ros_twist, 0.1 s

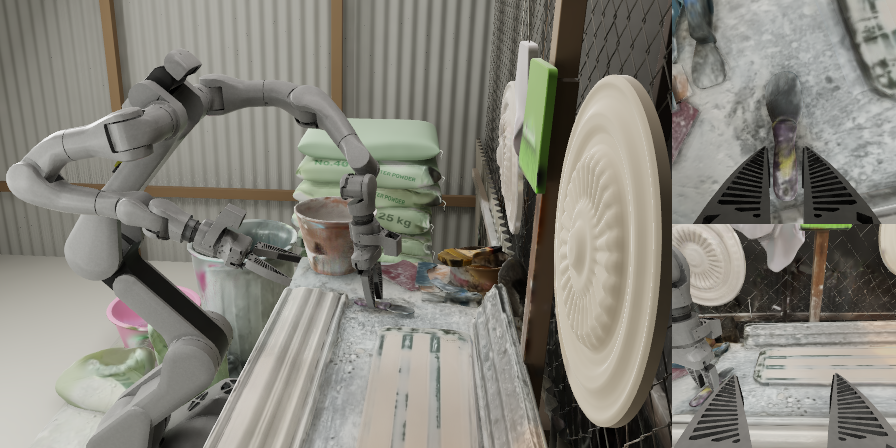R 343 -258 217, 94 -1 -35, -1 -100 -1, 118. L 531 -15 28, 14 6 -99, -32 -94 -10, 44. Camera 608 -1699 865, -10 93 -34, 99 11 0

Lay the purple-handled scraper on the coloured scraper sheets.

right_twist: {linear: {x: 0.000, y: 0.000, z: 0.000}, angular: {x: 0.00, y: 0.00, z: 0.00}}
right_gripper: {position: 0.118}
left_twist: {linear: {x: 0.003, y: 0.002, z: -0.019}, angular: {x: 0.00, y: 0.00, z: 0.00}}
left_gripper: {position: 0.044}
